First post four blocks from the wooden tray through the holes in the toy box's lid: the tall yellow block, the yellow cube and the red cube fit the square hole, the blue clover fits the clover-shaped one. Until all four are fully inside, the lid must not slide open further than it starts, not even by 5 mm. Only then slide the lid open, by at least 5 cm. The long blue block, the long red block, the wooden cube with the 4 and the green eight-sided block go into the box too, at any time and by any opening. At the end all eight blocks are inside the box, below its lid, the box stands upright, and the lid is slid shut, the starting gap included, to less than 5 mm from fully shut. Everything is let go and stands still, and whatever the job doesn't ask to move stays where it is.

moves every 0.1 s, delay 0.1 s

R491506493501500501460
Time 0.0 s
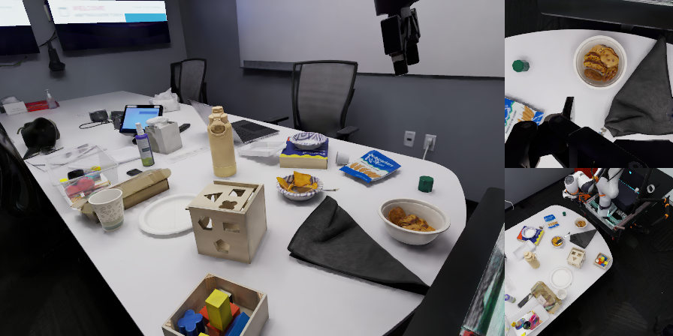C525 R577520401526596491439509422087e632422316

R481511485501499502460
R472518476502499503460
R466522470502500503467
R465523467502501504477
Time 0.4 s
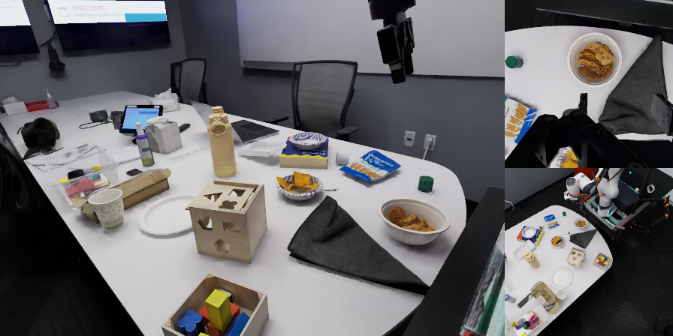C525 R573523397525596491440508420059e632422316

R475517476501501503487
R476517476501501503500
R474518476501501504500
R468521471501501504500
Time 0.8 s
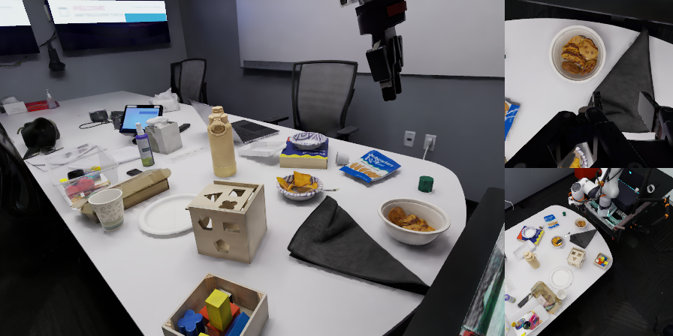C525 R565528389523597493441508420041e632422316

R475517477501501503500
R474518476501501503500
R472519476501501504500
R467521472501501504500
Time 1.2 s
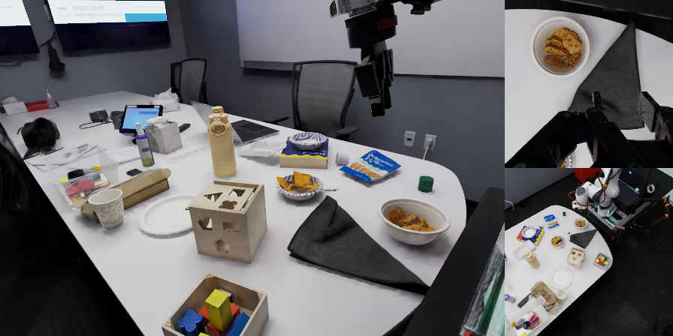C525 R557533382521598494442507419041e631422317

R474517477500502503500
R473518477500502503500
R471519477500501503500
R466522474501501504500
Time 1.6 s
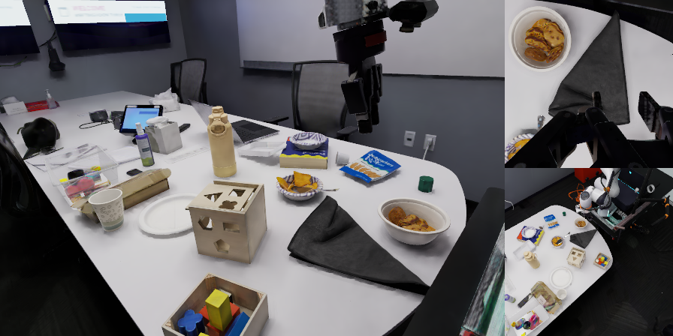C525 R550538375518598495442506419041e629421320

R473518478500501503500
R472519477500501503500
R470520477500501503500
R465522475500501504500
